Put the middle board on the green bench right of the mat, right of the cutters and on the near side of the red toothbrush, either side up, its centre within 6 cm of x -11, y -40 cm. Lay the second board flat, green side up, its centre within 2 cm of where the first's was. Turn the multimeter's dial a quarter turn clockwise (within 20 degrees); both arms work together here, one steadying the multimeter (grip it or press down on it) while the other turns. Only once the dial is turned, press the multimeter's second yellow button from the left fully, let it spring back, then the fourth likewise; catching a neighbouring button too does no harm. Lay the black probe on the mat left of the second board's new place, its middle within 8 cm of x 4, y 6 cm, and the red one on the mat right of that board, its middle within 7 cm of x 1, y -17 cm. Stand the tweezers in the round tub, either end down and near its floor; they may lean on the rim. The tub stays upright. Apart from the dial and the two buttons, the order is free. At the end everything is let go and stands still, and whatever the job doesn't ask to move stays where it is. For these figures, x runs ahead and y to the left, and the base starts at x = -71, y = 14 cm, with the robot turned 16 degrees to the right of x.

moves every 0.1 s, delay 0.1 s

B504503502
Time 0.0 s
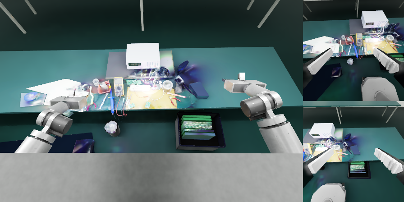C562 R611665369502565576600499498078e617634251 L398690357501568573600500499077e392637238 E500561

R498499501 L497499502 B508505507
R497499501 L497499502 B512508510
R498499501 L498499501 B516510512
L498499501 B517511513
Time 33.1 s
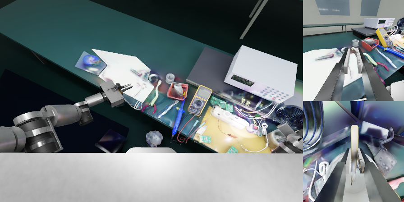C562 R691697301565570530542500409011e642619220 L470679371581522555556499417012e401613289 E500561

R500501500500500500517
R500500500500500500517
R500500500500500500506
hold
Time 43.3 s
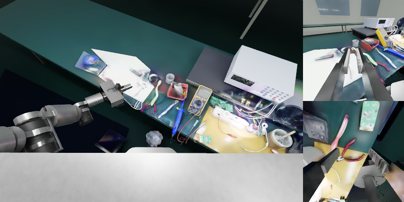C562 R683693251500600501475501403056e651604197 L470679371581522555556499417012e401613289 E500561

R467472529500494500500
R467471530500494500500
R482483517500496500500
R497496504
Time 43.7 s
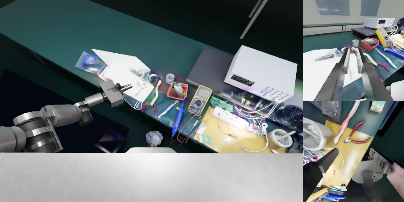C562 R670682262500600500483500402058e652604200 L470679371581522555556499417012e401613289 E500561

hold
hold
hold
R496502501e499502502
R487508504499501501500e497506505
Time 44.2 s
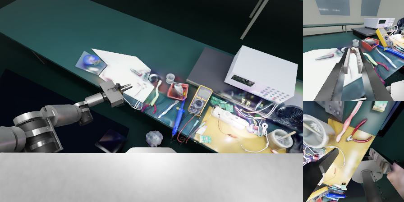C562 R669682263500600500483500401058e652605201 L470679371581522555556499417012e401613289 E500561

R476515508498501503500e495511511
R464521513498501504500e493515516
R454525517497501505500e490518520
R445527520497499505500e488521525
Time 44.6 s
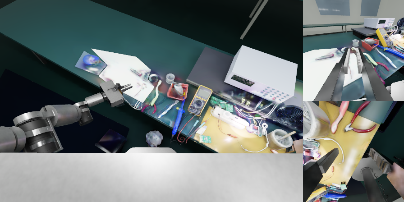C562 R657689267495600497482496402058e650609206 L470679371581522555556499417012e401613289 E500561

R438526523497498504500e485522529
R433524525497498504500e483522533
R431520528498497503500e481520536
R431516528499496501500e479518538
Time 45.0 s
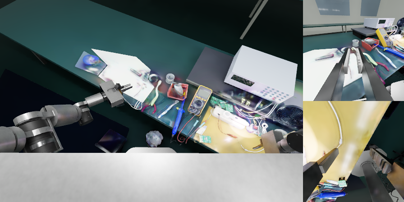C562 R630700276489599492484490402058e644618219 L470679371581522555556499417012e401613289 E500561

R434512527500495499500e478515539
R436508528502494498500e477512540
R442504527503494497500e477509538
R449502525503494496500e478506537
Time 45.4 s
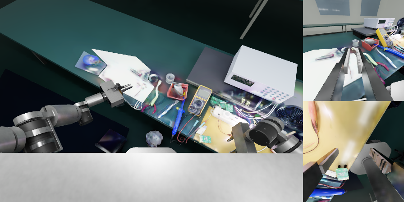C562 R602705288492599492490491401058e635624235 L470679371581522555556499417012e401613289 E500561

R455500523504495496500e480503534
R464498519505496497500e483501527
R472497516504496497500e486500521
R480498512503497497500e488500517
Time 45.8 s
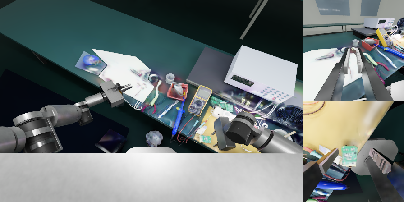C562 R585705296497600497497497400058e627626248 L470679371581522555556499417012e401613289 E500561

R488498507502498498500e493500509
R495499503e498500503
hold
hold
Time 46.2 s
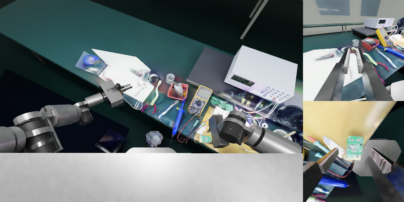C562 R580704299500600499499499400058e624626253 L470679371581522555556499417012e401613289 E500561

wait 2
R499506499500502500500
R497512499500504500500
R497509499501503500500
R497510499500503500500
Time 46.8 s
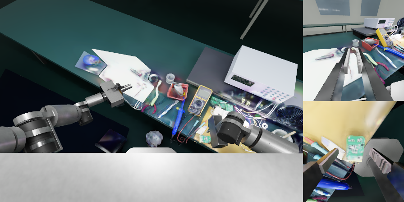C562 R580707299500600500496500400058e622626252 L470679371581522555556499417012e401613289 E500561

R497513499500504500500
R498509499500503501500
R499509499
R499511500
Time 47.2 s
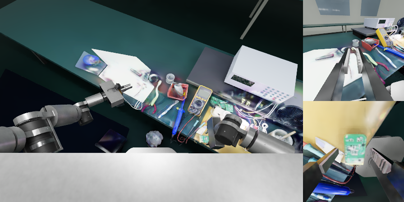C562 R579711299500600500491500400058e621627252 L470679371581522555556499417012e401613289 E500561

R499511500
R499512500
R499507500500500500460
R500501500500500500460
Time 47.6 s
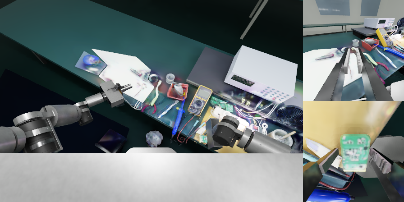C562 R579716299499600499491499400050e620627252 L470679371581522555556499417012e401613289 E500561

R500500500500500500460
R500500500500500500460
R500500500500500500460
R507488496500502500490
